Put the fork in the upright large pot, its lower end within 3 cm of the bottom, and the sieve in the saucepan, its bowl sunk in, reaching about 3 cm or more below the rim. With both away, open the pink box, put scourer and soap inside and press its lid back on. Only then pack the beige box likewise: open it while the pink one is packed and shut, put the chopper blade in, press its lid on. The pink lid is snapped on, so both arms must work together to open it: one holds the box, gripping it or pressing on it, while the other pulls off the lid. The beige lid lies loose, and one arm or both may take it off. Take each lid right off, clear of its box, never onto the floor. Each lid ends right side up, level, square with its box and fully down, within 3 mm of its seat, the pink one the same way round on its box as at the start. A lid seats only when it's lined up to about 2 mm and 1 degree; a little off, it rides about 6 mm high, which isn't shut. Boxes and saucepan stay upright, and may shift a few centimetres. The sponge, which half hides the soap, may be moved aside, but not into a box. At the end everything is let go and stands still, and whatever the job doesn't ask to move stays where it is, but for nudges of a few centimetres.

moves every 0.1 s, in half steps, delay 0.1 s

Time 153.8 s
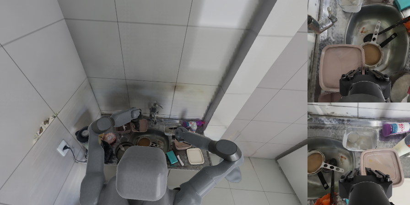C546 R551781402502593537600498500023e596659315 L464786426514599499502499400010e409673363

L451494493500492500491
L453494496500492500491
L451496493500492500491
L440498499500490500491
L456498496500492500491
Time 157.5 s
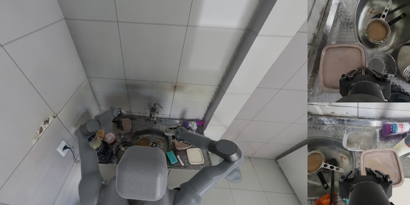C546 R551781402502593537600498500023e596659315 L424791432520598498517495402010e391675358

L502498499
L500500497499500498515
L498502497500500500515
L496504498500500500512
hold
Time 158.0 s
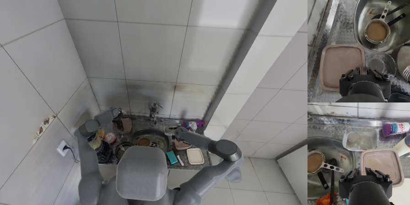C546 R551781402502593537600498500023e596659315 L425790432521598498516495401022e391675358

hold
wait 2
L500478500
L500454500
L500442503
L500446503
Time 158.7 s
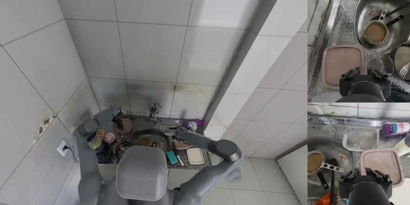C546 R551781402502593537600498500023e596659315 L425785431521598498516495401023e390673357

L500470500
L500488500
hold
hold
hold
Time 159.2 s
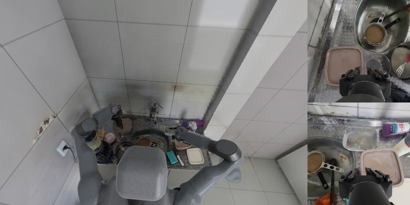C546 R551781402502593537600498500023e596659315 L425780431521598498516495401023e389670356

hold
hold
hold
hold
hold
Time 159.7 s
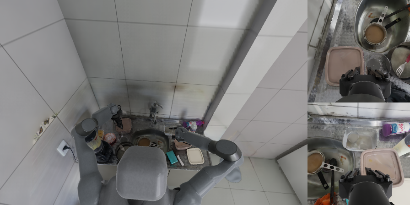C546 R551781402502593537600498500023e596659315 L425780431521598498516495401023e389669356

hold
hold
hold
hold
hold
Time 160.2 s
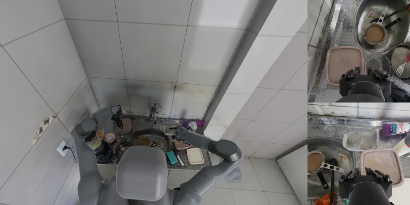C546 R551781402502593537600498500023e596659315 L425780431521598498516495401023e389669356

done
